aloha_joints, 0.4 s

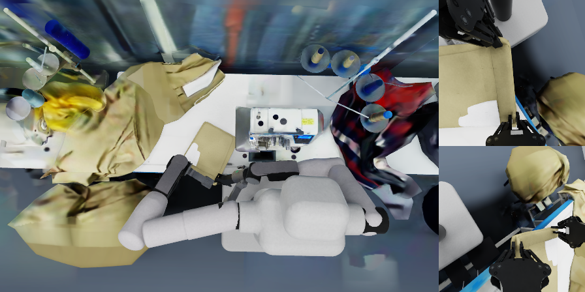R joints 37 0 -94 -94 -31 22 50, 119 265 36, -10 59 -80, 43 75 50, 9. L joints -77 103 122 -118 29 -3 -51, 176 428 24, 3 7 -100, -88 48 1, 9. Camera 79 250 1416, 15 1 -99, 3 -100 0
[-1.341, 1.805, 2.132, -2.066, 0.513, -0.052, -0.882, 0.13, 0.644, 0.005, -1.645, -1.635, -0.546, 0.383, 0.868, 0.13]

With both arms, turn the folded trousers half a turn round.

[-1.339, 1.814, 2.129, -2.064, 0.524, -0.070, -0.874, 0.00, 0.613, 0.003, -1.632, -1.640, -0.561, 0.394, 0.858, 0.00]
